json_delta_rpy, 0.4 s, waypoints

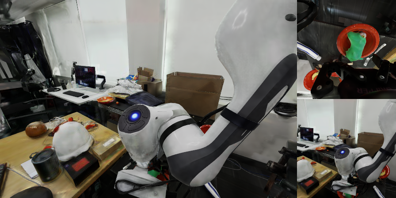R 544 306 133, 16 -32 -93, 86 51 -3, 87. Camera 323 524 565, 70 -62 -36, -66 -75 1

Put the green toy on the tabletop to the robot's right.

{"arm": {"position": {"x": 15.8, "y": 11.5, "z": -27.5}, "rotation": {"roll": -1.9, "pitch": -2.9, "yaw": -6.3}}}
